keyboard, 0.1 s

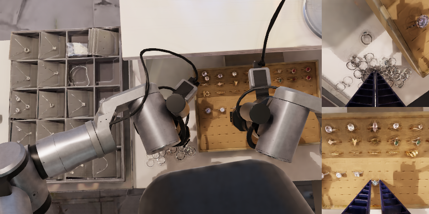R 214 1054 221, -1 95 31, 100 -1 8, 18. L 22 1096 195, 17 98 13, 80 -7 -59, 4. Camera 1113, 0 97 22, 100 0 0

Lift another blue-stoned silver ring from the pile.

R> f1 x6 L> a1 r2 x4
